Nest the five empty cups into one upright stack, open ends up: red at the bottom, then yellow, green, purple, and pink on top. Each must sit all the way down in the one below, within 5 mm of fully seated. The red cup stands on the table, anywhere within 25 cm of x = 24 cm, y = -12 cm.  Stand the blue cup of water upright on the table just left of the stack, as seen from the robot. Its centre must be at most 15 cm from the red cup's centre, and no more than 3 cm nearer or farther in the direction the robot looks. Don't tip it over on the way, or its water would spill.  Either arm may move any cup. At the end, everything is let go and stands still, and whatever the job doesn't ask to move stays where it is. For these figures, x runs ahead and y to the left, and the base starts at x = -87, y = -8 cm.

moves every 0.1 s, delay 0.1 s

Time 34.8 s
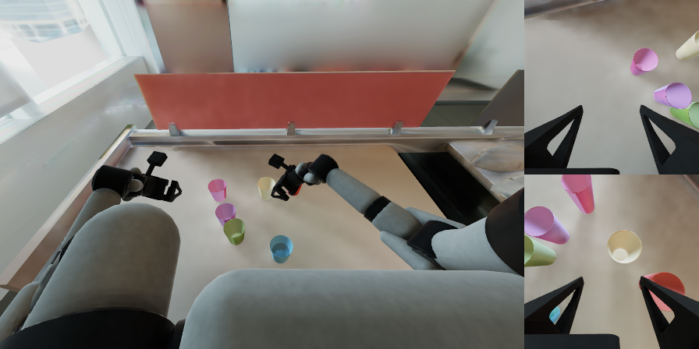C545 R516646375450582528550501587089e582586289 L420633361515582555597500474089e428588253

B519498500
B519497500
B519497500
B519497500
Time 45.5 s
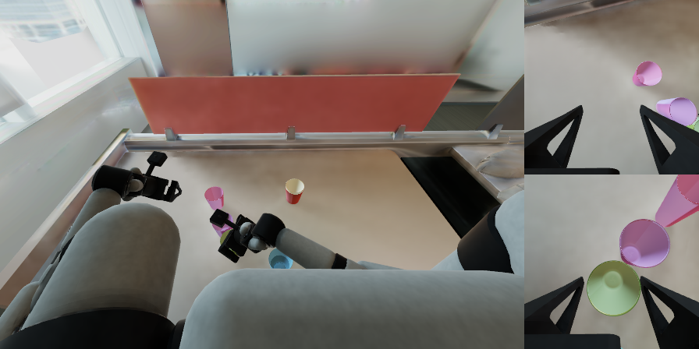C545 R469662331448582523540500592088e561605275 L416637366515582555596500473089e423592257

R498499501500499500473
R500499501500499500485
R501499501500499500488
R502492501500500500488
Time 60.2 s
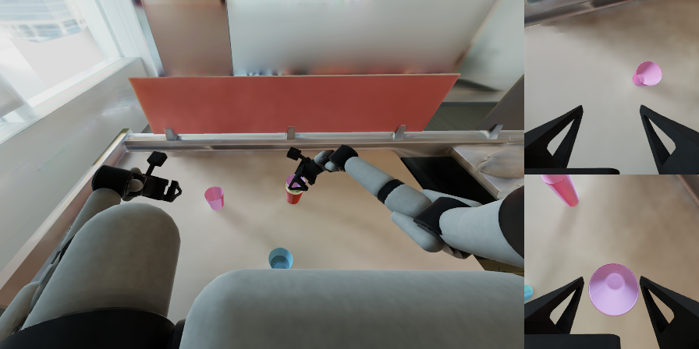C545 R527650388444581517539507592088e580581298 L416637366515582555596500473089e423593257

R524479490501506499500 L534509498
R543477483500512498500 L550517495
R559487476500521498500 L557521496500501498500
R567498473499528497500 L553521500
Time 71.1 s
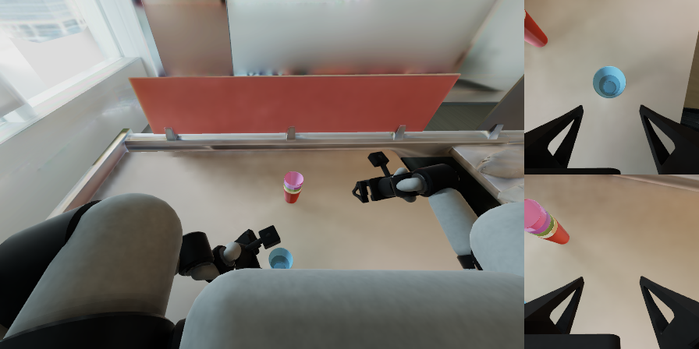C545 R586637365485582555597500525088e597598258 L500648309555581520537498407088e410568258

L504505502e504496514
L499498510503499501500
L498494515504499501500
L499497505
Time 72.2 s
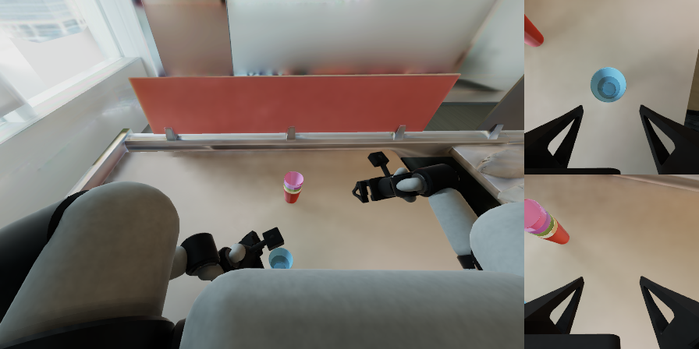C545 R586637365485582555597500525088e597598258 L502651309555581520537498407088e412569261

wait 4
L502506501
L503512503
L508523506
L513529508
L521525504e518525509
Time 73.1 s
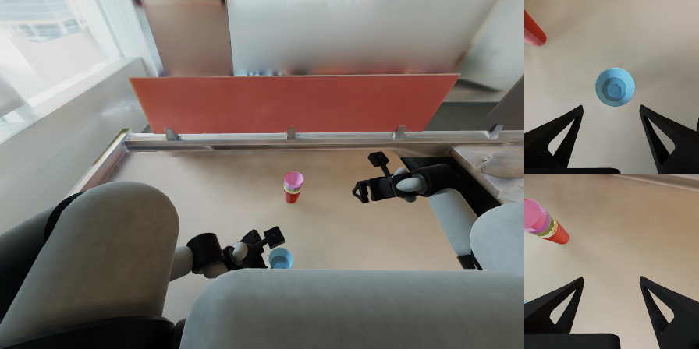C545 R586637365485582555597500525088e597598258 L503656313554581522538500407088e414574262

L524517504e517521511
L520507506
L515502509
L509503504
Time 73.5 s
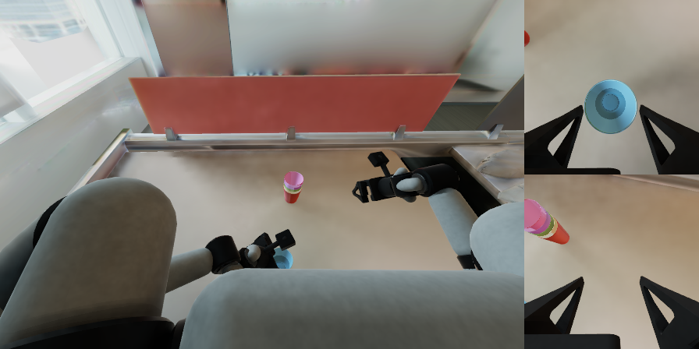C545 R586637365485582555597500525088e597598258 L511662314555581520537498407088e420582264

L505503501
L503502500501500501473
L501503500501500501473
L500503499500500501485
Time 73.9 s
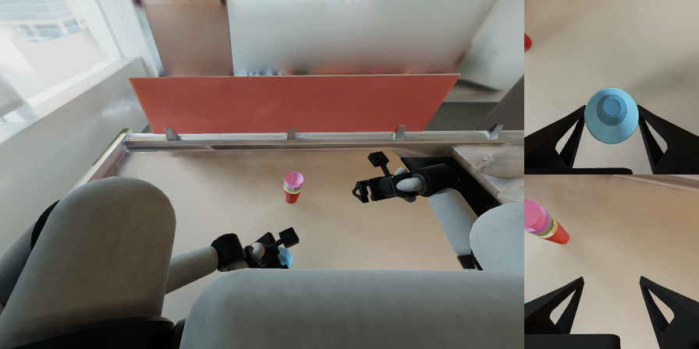C545 R586637365485582555597500525088e597598258 L513662315555581521538499407076e422584265

L500502497500500500487
L499497498500500500487
L499491500500500500487
L498483510
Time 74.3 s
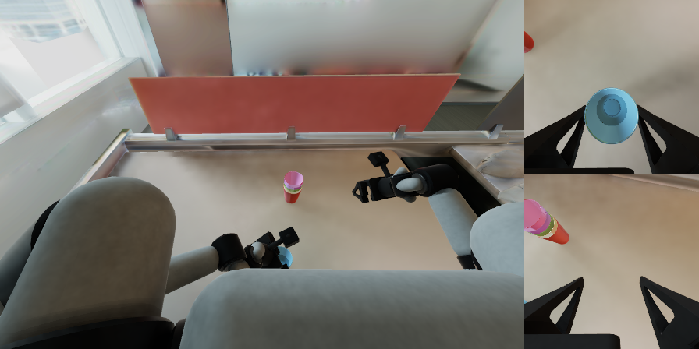C545 R586637365485582555597500525088e597598258 L513661316554581522538499407075e422584266

L496478521e496486515
L493481537e499487520
L491487546
L491496542
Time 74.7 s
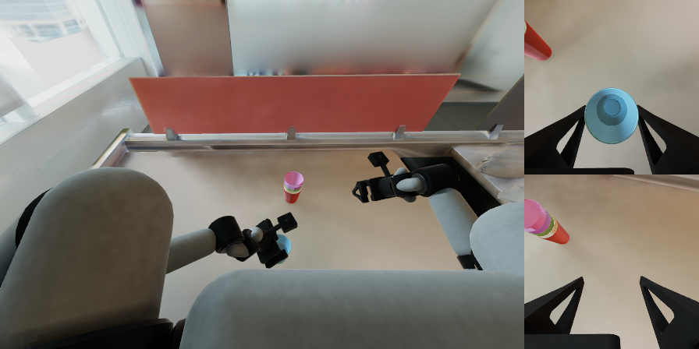C545 R586637365485582555597500525088e597598258 L511655325554581522538500408075e421580270

L497496534
L501499521
L501499514
L503498506
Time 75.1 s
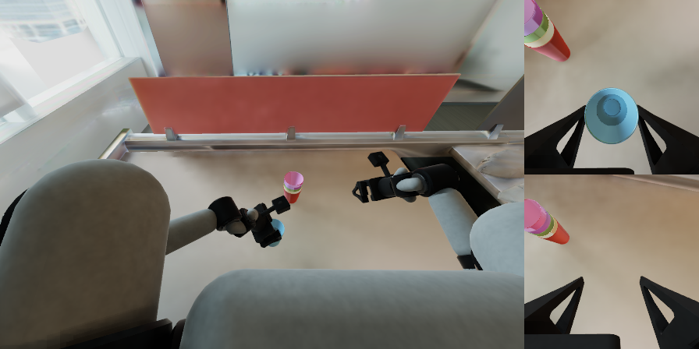C545 R586637365485582555597500525088e597598258 L508655338553582522539500408075e423580275

L503498503
L503498502
L502498502
L502498501
L502498501
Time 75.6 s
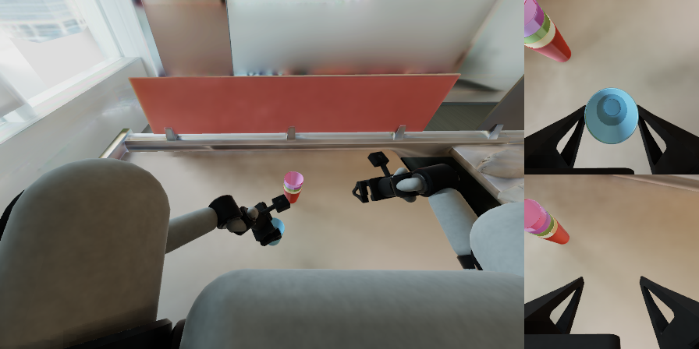C545 R586637365485582555597500525088e597598258 L508655338553582522538500408075e423580276

L502498501
L501499501
hold
hold
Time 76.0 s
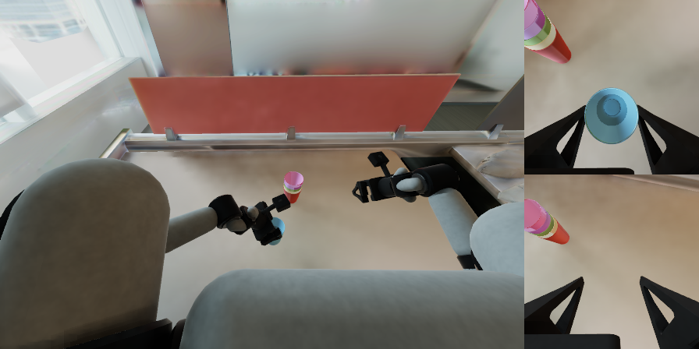C545 R586637365485582555597500525088e597598258 L508654338554582521538499407075e423580276

hold
L500499505
L499499511
L496499525
L495498534
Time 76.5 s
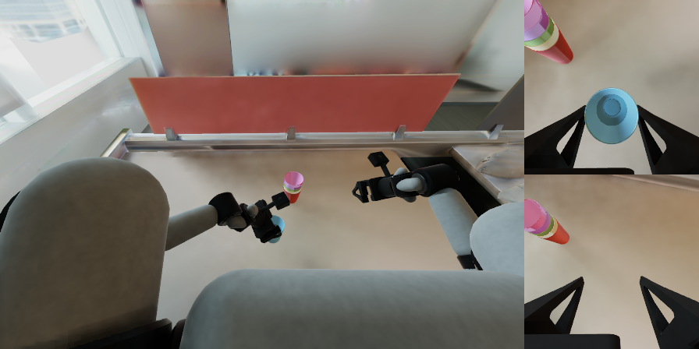C545 R586637365485582555597500525088e597598258 L508654341554582521538499407075e425580278

L493497546
L494496551502501501490
L493496554
L495496552
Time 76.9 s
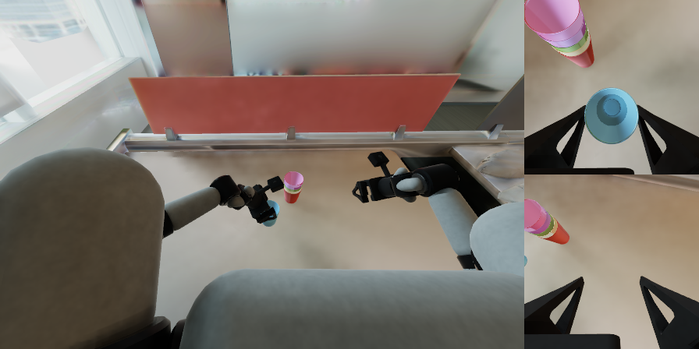C545 R586637365485582555597500525088e597598258 L505655357553582521538499407075e429580284

L495497551
L496498549
L498502541
L500506533
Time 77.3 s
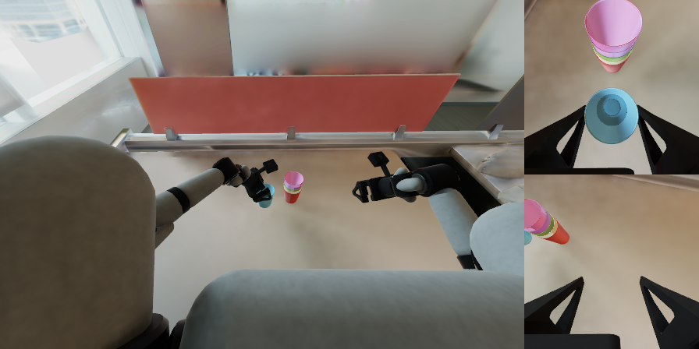C545 R586637365485582555597500525088e597598258 L501655380553582522538500407075e440579295

L503512519
L503514511
L503513504
L502511501
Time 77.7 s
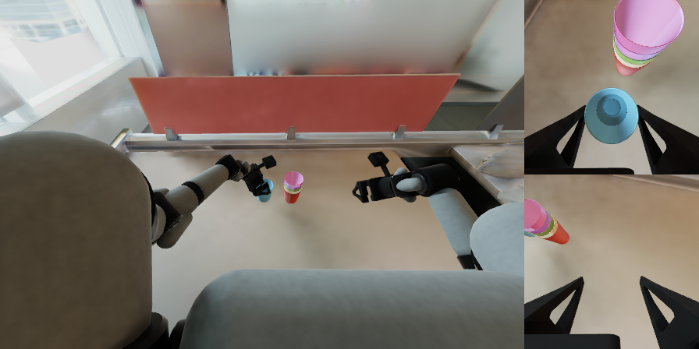C545 R586637365485582555597500525088e597598258 L500659388553582522537501407075e449580300

L501507499
L501506498
L500505498500500501515
L499504498500500501515
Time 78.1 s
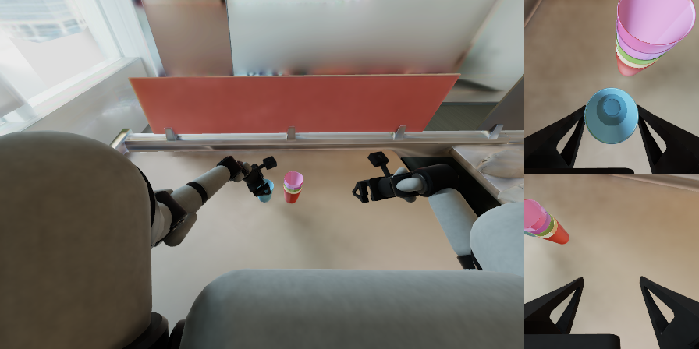C545 R586637365485582555597500525088e597598258 L501660389553582523537501407076e451580301

L500504498500500501512
L499504498
L499503498
L498504497
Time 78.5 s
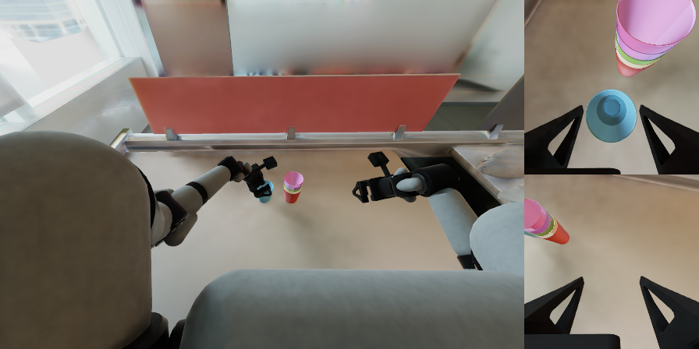C545 R586637365485582555597500525088e597598258 L501660389553582523537502407088e451580301

L498503498
L499503498
L499503498
L499502498
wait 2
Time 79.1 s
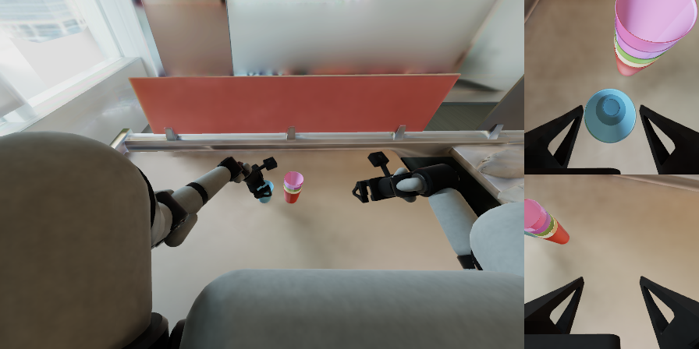C545 R586637365485582555597500525088e597598258 L501661389553582522537501407088e451580301

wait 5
L498492500
L496483499
L484464496
L472450493
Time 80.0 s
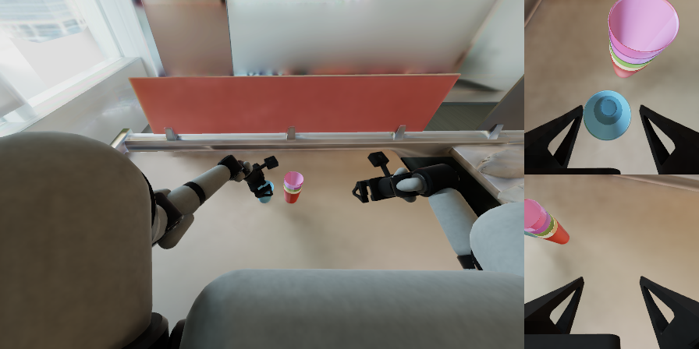C545 R586637365485582555597500525088e597598258 L502657386554581521536500407088e447579300

L463447495
L461455494
L471472493
L481482496
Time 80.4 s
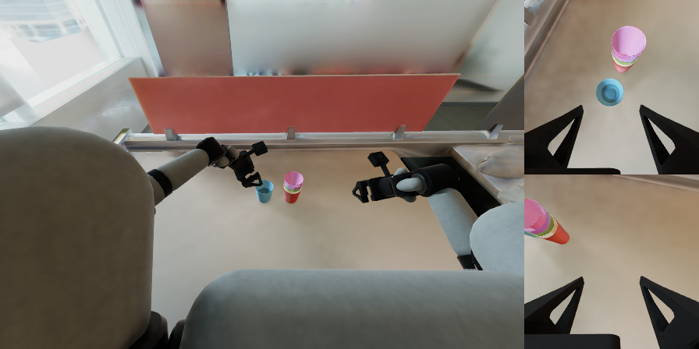C545 R586637365485582555597500525088e597598258 L491638384553582523537502407088e433571295

L491491498
L498495500
L499497501
L499498500
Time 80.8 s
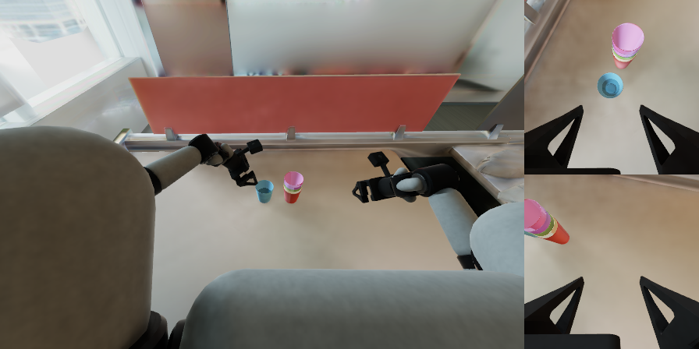C545 R586637365485582555597500525088e597598258 L488636382553582522537502407088e429568293

L499498501
L499498501
L499498501
L499497501
L499498501
hold
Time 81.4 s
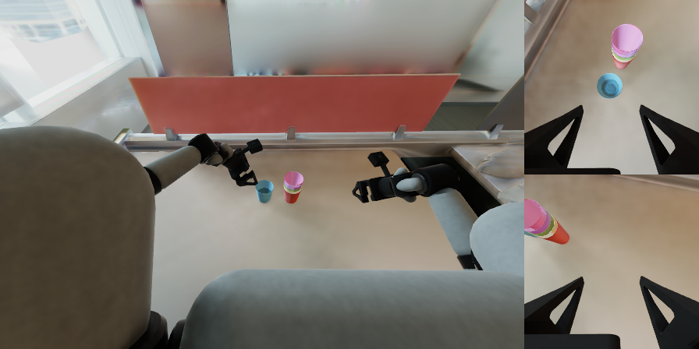C545 R586637365485582555597500525088e597598258 L488636382553582522537501407088e429568293

hold
hold
hold
hold
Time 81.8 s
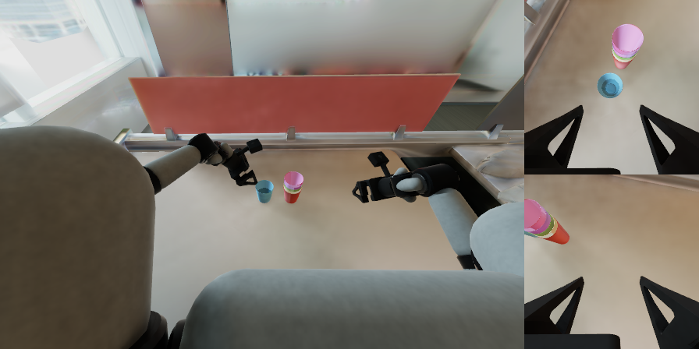C545 R586637365485582555597500525088e597598258 L488636383553582522537501407088e429568293

hold
hold
hold
hold
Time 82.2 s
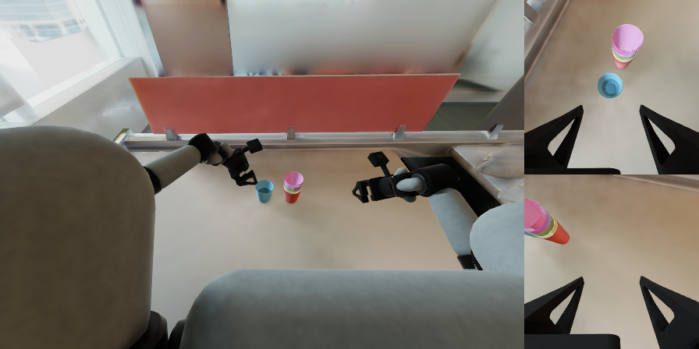C545 R586637365485582555597500525088e597598258 L487636383553582522537501407088e429568293

hold
hold
hold
hold
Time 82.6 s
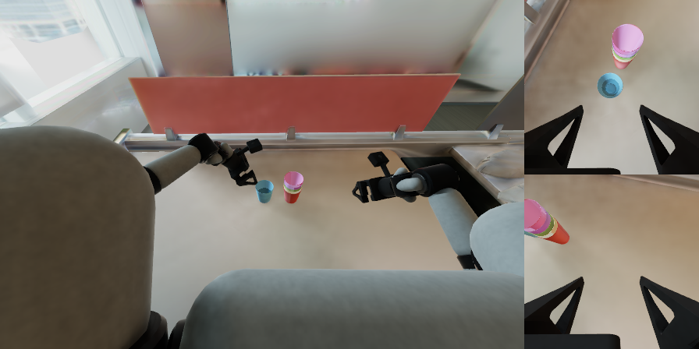C545 R586637365485582555597500525088e597598258 L487636383553582522537501407088e429568293

done
